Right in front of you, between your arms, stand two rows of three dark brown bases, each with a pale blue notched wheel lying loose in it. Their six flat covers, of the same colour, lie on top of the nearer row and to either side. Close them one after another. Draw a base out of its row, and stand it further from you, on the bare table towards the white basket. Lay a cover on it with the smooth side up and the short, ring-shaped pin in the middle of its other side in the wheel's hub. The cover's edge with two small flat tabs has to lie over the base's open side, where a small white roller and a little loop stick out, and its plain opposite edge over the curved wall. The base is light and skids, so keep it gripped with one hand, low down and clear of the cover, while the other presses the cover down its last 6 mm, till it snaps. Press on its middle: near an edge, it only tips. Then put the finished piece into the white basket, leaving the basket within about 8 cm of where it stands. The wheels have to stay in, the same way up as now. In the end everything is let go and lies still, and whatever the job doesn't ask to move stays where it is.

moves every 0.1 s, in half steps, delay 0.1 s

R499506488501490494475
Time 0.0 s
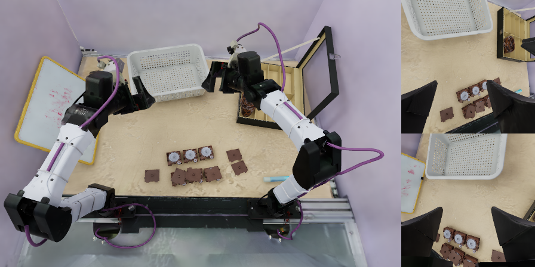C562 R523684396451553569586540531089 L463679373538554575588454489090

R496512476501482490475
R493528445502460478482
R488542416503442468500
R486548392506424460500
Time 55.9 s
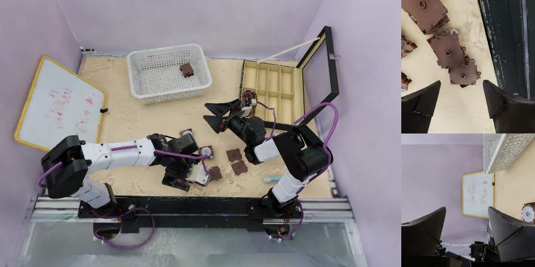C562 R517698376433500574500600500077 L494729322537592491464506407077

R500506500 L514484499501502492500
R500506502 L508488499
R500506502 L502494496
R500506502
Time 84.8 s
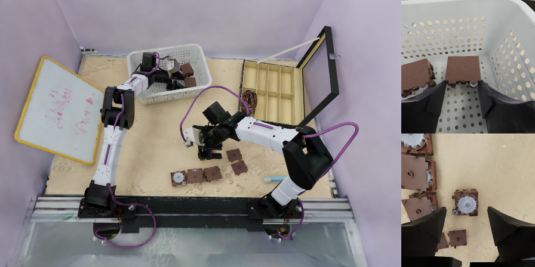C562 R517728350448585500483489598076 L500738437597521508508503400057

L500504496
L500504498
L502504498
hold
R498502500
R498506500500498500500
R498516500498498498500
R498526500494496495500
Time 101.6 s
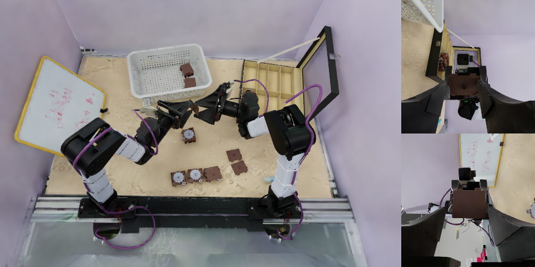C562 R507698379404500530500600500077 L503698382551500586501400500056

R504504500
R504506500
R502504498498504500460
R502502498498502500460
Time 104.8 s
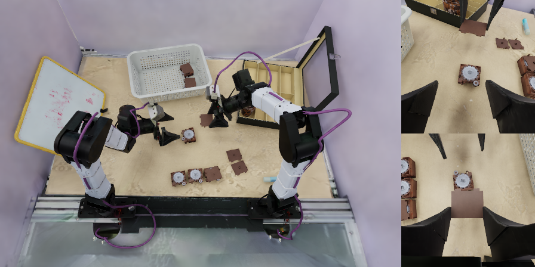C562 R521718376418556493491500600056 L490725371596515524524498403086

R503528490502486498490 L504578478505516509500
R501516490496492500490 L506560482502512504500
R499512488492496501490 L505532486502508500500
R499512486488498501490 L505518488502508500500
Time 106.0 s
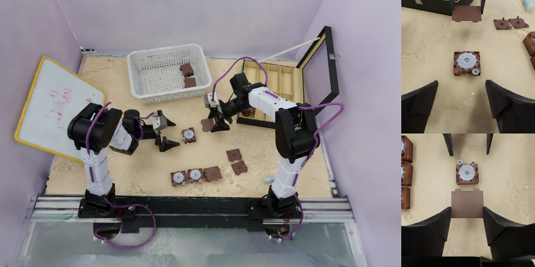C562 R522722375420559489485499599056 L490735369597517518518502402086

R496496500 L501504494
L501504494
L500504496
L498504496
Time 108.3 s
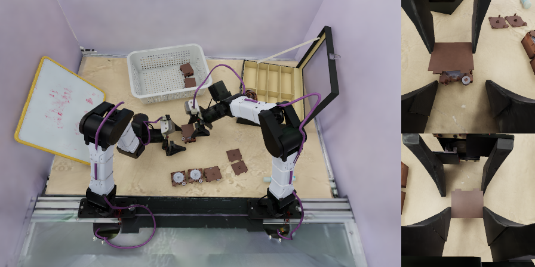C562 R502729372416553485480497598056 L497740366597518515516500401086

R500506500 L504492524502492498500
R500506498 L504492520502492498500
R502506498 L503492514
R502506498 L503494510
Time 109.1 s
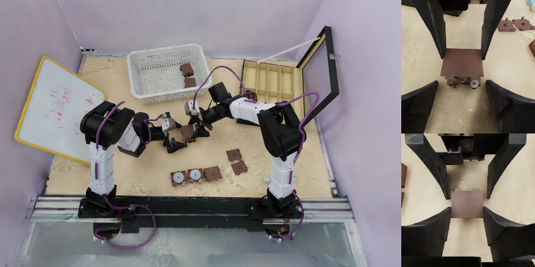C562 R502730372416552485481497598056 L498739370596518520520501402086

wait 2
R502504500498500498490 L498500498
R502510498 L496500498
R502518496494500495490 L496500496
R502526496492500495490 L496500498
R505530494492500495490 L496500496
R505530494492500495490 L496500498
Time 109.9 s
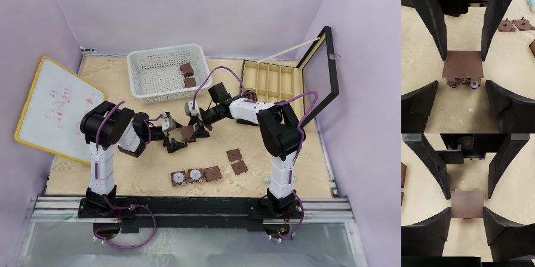C562 R502732371417553484481500598056 L498739370596517520520501402086

R502522496494500495490 L496500496
R502520496494500495490 L498500496
R502518496494500495490 L499500494
R504518496494500495490 L498500496
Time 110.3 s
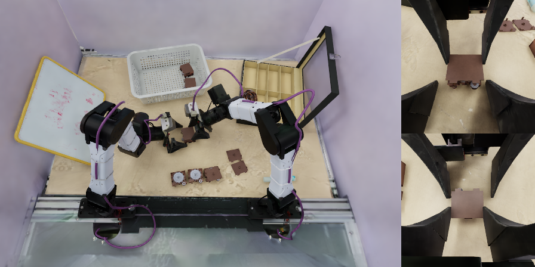C562 R502733371417553484481501598056 L498739370596517520520501402086

R504518496494502495490 L498500496
R504518496494502495490 L499500494
R504508498498502496523 L501500494
R502500500500500498523
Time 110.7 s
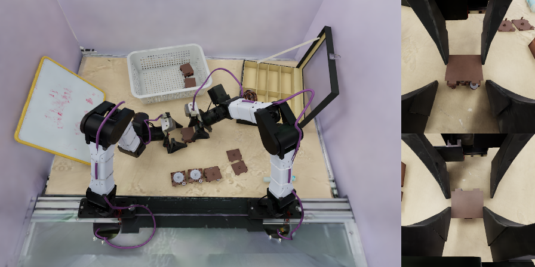C562 R502733371416552483481501598056 L498739369597518519519501402086

R500490502502502496522 L500498500500502500460
R498482502506502497500 L500498502500500500460
R491462505512502497500 L500498502500500500460
R487444507518502498500 L502498502500500502460
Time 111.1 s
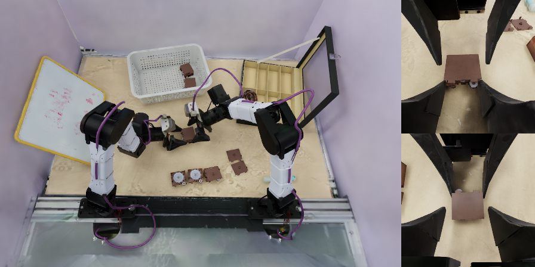C562 R502733371417552483481502598078 L498739369597517519519501402057

R487436511522502498500 L500498502500500502460
R489432515522504498500 L500498502500500502460
R496450516518504498500
R500466516512506497500
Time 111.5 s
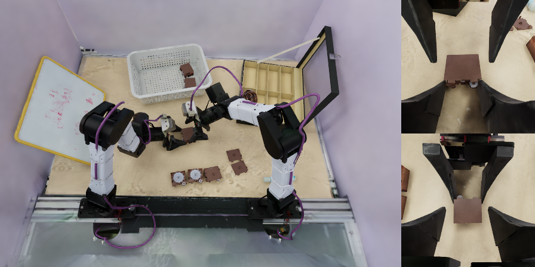C562 R499727370416553486480495598078 L498739369597518518518501402057

R502474516510506497460
R503476514510504497460
R503490512507504495460
R503506510503504492461 L502500504
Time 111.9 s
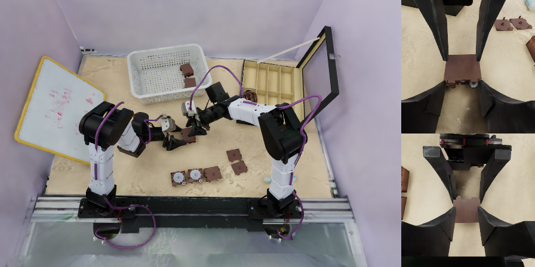C562 R500727371417554487481495598035 L498739369597518518518501402057

R503524506499502492465 L502500504
R506540503493502489483
R506550499491502489500
R506554499489502487500
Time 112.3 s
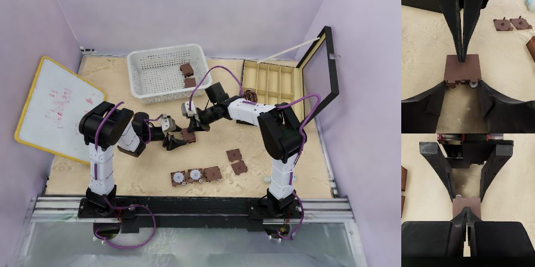C562 R500730370418555486481498598000 L498739369597518518518500402057

R523558492490504479500
R540570484487508469500
R561600470480510454500
R583628456473512443500
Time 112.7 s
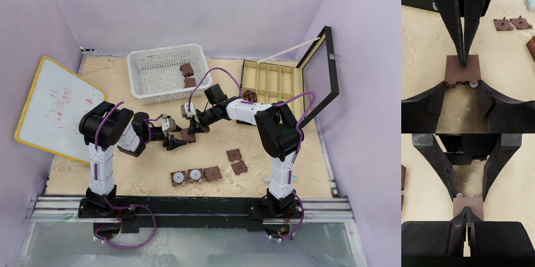C562 R500733370419557486482499598000 L498739369597518518518501402057

R602646438468512433500
R626670420462514420500
R652692400455514405500
R676710384448514393500
R680710381448514391500
R687710375449514387500
R680702383450514391500
R672696388452514395500
R639666413460512414500
R605636436468512433500
R576602457477510450500
R546568476487508467500
R523536488492504483500
R500498504500500500500
hold
R504504504
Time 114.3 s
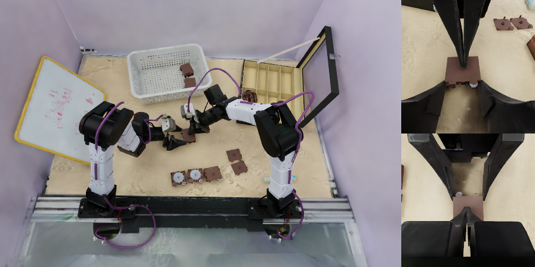C562 R500733370419557486482499598000 L498739369597518518518501402057

R504506500
R504506500
R504506500
R504506500
R504506500
R504506500
R504506500
R504506500
R504506500
R504506500
R504506500
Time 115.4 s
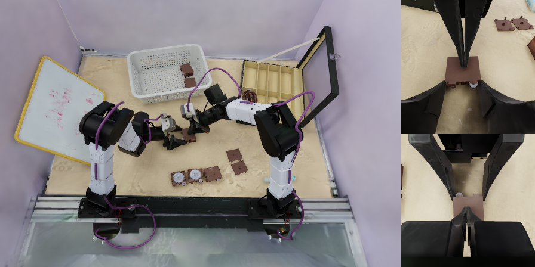C562 R500732371419557486482499598000 L498739369596518519519501402057

R504504500
R502504500
R502504500
R502504500
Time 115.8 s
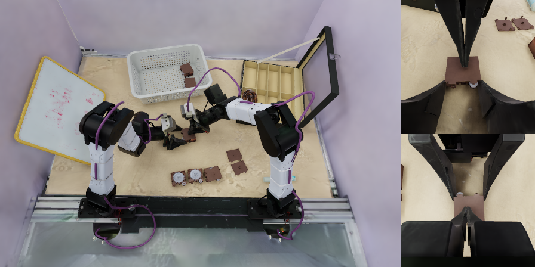C562 R501732371419558486482499598000 L498739369596518519519501402057

R502504500
R502504500
R502504500
R502504500
R502504500
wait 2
R502504500
R500490502502500500500
R496478504
R506470505
R515464508
R532450497
R543434488506498501500
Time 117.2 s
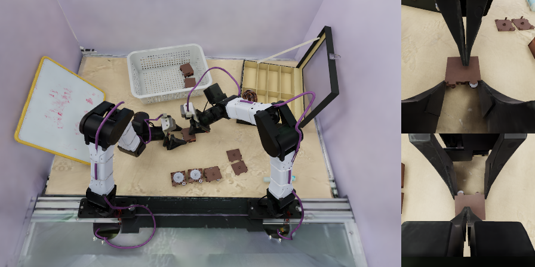C562 R502732370421559485482501598000 L498739370596518519519501402057

R541422448507496495540 L498490496502500498490
R529416408509494491540 L498484496504500498490
R507422360508492483540 L496452500504498498490
R488434330506492478538 L495422506506496501490
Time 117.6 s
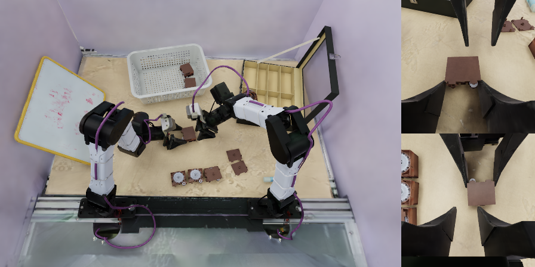C562 R509726363425565485482502598040 L498738370597517519519503402057

R464452330506498475534 L492378519499490508490
R455466341507506473521 L490362525491486515490
R429488379513516473500 L483374551480480522490
R413506405518522476500 L475398570473476528490
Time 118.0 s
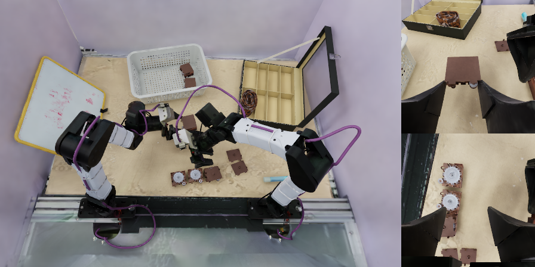C562 R502720332439577482473502596076 L499710375596512523522513403057

R413524445520526484500 L463458597469474531490
R410532477523528494500 L446502619469472531490
R427520511518526506500 L436528645477474528490
R440504522515520515500 L436540659484476525490
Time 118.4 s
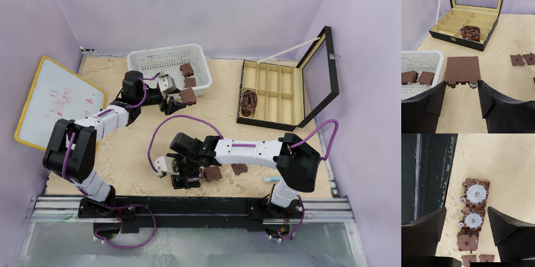C562 R495729321452587489477500597076 L496696390593520531529512405057

R448480523510514521500 L440534667492480521490
R452470517508508523500 L441520669498482520490
R459470510506504521500 L443508669502482516490
R461472506504502520500 L443506669504482517490
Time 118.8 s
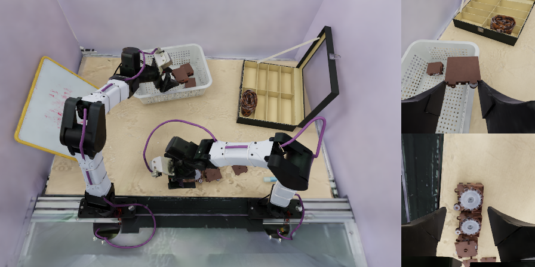C562 R493731323452588496484496599076 L488697422587526541538516409057

R463472505504502518500 L445532655498484516490
R464472503502502518500 L446556643492484515490
R468474503502500516500 L453604610479488514490
R474476501503500514500 L458638584469490513490
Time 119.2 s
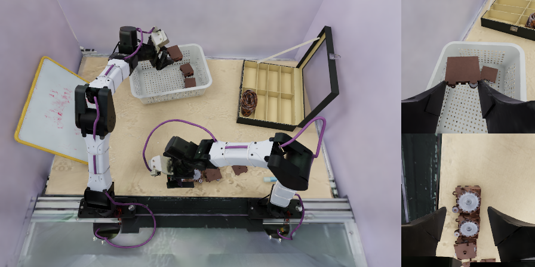C562 R491730324449586497485494599076 L482699447584528548543522412057

R482480502501500510500 L467660549463494512490
R488482499501500508500 L473664526461494510490
R494486499 L478644504463496508490
R496488498 L482618496469496507490
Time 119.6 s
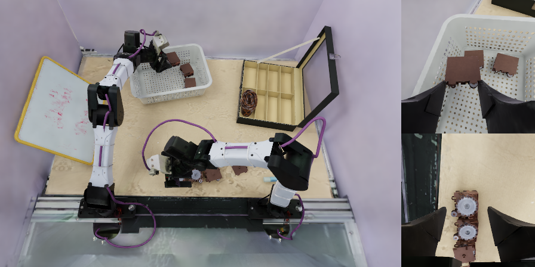C562 R489729324447584498486493599076 L480720454582537544543512410057

R498490500 L482584496477496506490
L482564498483496506490
L482546500489496505490
L482536500491496505490
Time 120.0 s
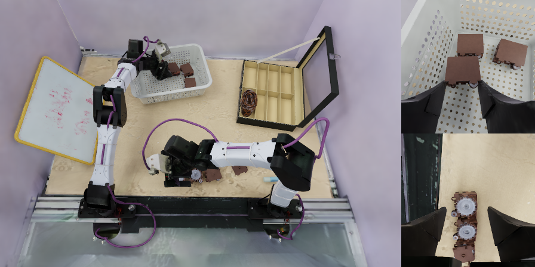C562 R488728324445583499486492599076 L480733453581542540543503410057

L482528498491496505490
L482522498492496503490
L482522500494496503490
L482520498494496503490
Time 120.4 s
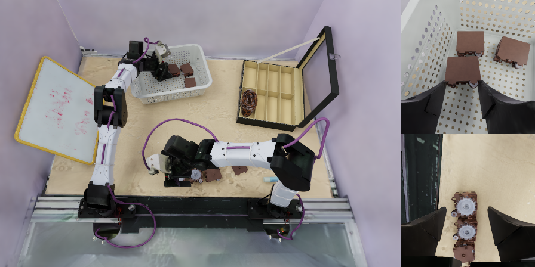C562 R488728324445583498486492599076 L480734453581542540543503410057

R502504498 L482518500494496503490
R504504498 L482518500494496503490
R504504498 L484518498494496503490
R504504498 L488514499494496503490
R504504498 L496506498
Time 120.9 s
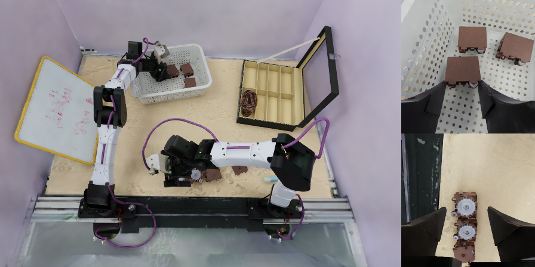C562 R488728324444583498486492599076 L478736453580544540544502410057

R504504498
R504504498 L502504498
R504504498 L502504498
R504504498
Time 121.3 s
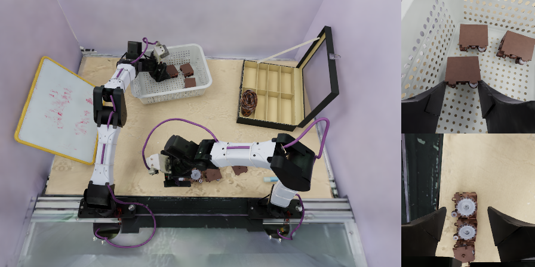C562 R488728324444583498486492599076 L477736453580545540545501411057

R504504498 L502504498
R504504498 L502504498
R502504498
R502504498
R502502500
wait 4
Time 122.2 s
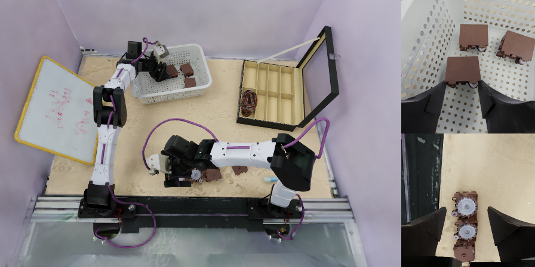C562 R488728324445584498485493599076 L477736453580545540545501411057

R502508500
R502516498498500496500
R502532498497500494500
R502548498495500489500
R502560498493500485500
R500564498493500485500
R496548502497500490500
R490532503
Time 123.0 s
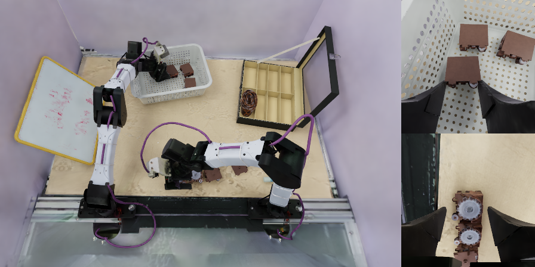C562 R490737323453588495485498599076 L477736453580545540545501411057

R485514505
R483506506
R483502506
R483502506
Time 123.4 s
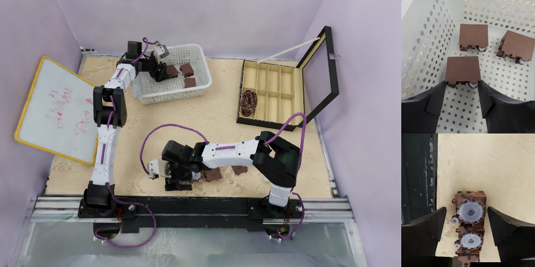C562 R491739323454589494485498599076 L477736453580545540545501411057

R485504507
R485504507
R485502505500500502460
R489500505500500502460
